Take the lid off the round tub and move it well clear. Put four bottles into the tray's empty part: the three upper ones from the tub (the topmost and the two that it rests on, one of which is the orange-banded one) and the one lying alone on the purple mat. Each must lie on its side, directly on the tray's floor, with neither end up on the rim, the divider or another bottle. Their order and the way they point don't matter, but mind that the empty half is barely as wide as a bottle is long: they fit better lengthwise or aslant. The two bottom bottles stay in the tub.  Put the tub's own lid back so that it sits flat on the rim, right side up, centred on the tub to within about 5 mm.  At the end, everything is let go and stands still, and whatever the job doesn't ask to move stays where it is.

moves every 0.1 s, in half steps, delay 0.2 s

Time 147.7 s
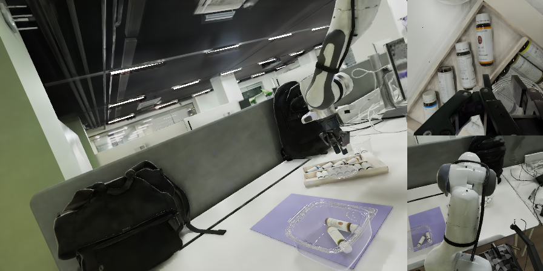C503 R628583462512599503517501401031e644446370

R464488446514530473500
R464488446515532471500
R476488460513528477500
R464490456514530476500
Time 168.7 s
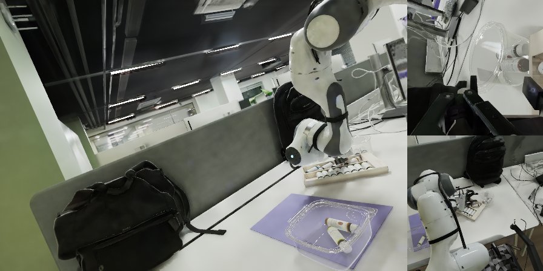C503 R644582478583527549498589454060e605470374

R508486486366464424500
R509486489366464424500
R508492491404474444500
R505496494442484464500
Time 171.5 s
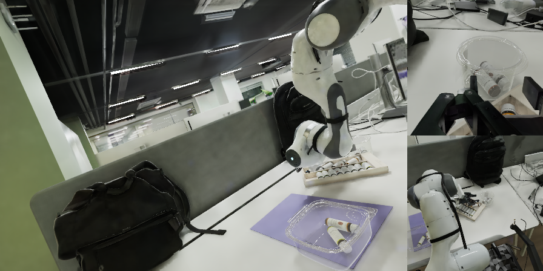C503 R645583477585526547548500413060e607471376

R524502514
R522502515
R513504513
R511504512
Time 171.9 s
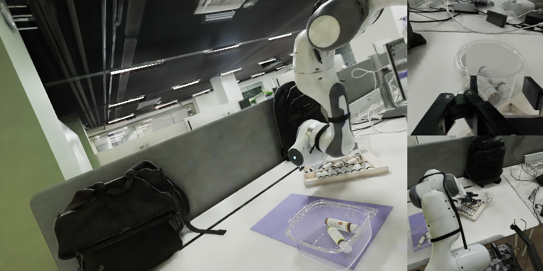C503 R649583478585525546548499412060e608471377

R510506513
R510506513
R510506513
R508506512
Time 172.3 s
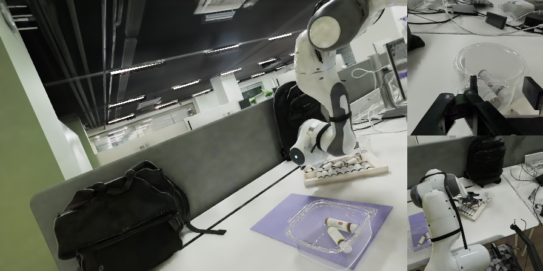C503 R651582479586524546547500412060e609472377

R505506509
R504508508
R502508507
R501504506
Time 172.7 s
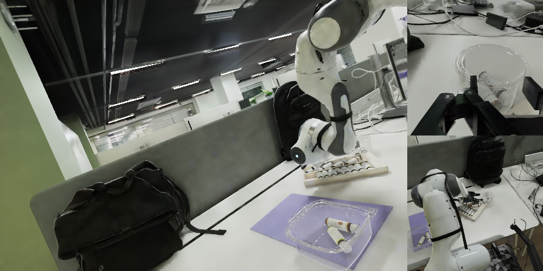C503 R652583480585524546547500412060e610472378

hold
hold
R496498499
R496498499
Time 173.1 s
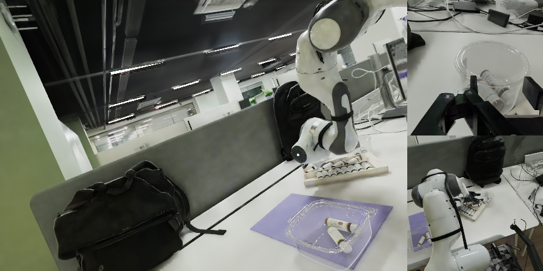C503 R652583481585526546548500412060e610472378

hold
hold
hold
hold
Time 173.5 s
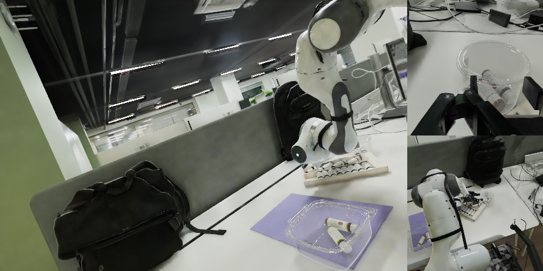C503 R652583481584526547549500413060e609472378

R503500497
R503500497
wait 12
R488498490
R475496483
R464486474
R458474466
R461446456
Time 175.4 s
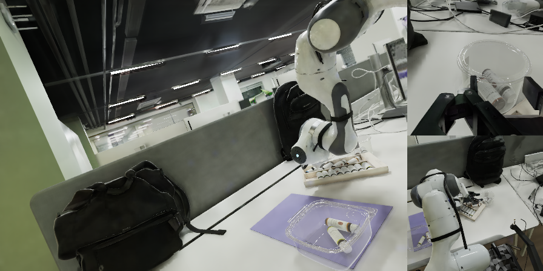C503 R650584481584526547549499413060e609472377

R466422450
R473410447
R479408447
R484418449
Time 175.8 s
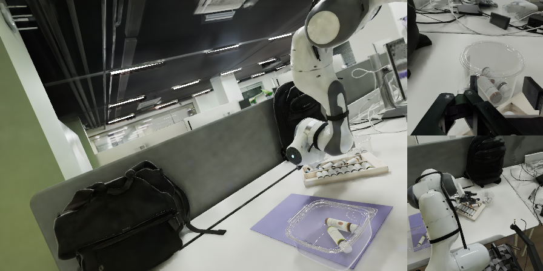C503 R645579477584525548550500413060e606468374

R489430453
R491448460
R494460467
R497472475
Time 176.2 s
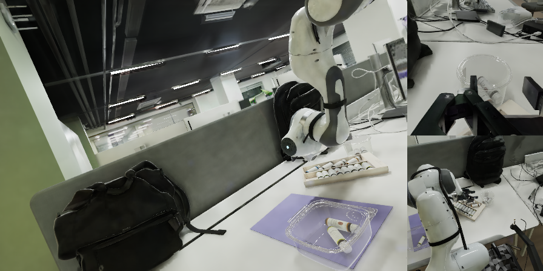C503 R642569473584525548550501413060e607459369

R498480480
R498484486
R497484488
R498486490
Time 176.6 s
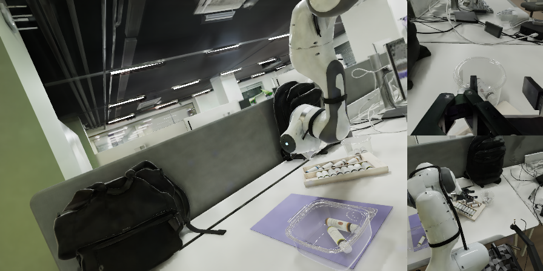C503 R642566470584525548549501413060e608456367

R498490493
R500494497
hold
R504502501
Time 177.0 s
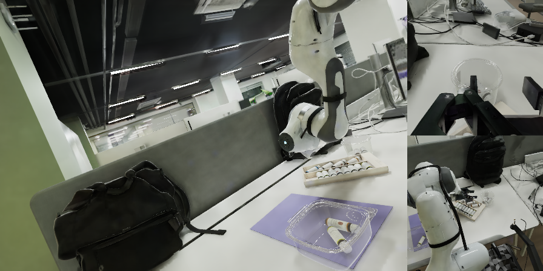C503 R641564469585525547549500413060e608455366

R503504503
R503504503
R502504504
R500504503
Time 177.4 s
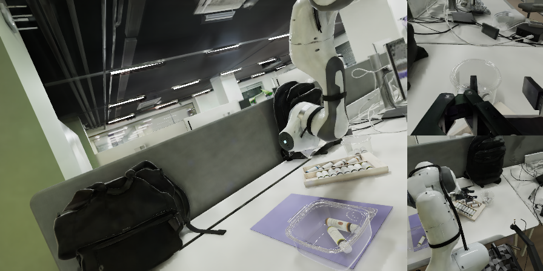C503 R641564469585526547548500413060e609454366

R499502504
R497502503
R497502503
R499502504
R499502504
R499502504
R499502504
R499502504
R499502504
R499502504
R499502504
R499502504
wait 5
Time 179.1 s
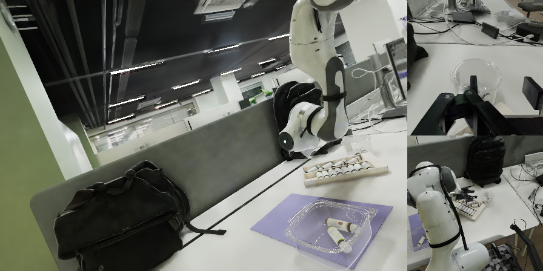C503 R641564469585526547548500412060e609454366

hold
hold
hold
hold
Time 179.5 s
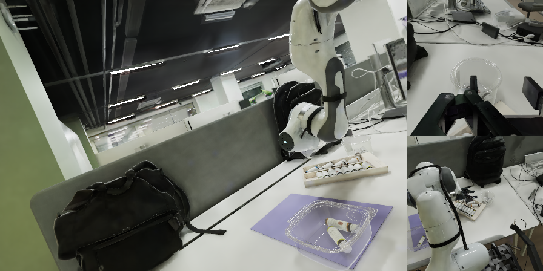C503 R641565469585526547548500412060e609455366

hold
hold
hold
hold
